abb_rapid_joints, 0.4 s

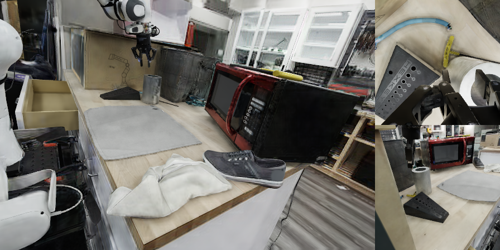R joints 44 18 -16 -100 5 130 156, 613 342 201, 22 11 -97, 74 -67 9, 38. Camera 134 -662 310, 61 70 -37, 78 -60 18
MoveAbsJ [43.7,18.1,-15.9,-99.5,5.2,130.4,156.5], vmax, fine, tool0;
g_MoveTo 38.2;

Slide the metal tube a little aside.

MoveAbsJ [44.2,24.9,-18.7,-90.5,9.1,125.4,156.8], vmax, fine, tool0;
g_MoveTo 37.7;
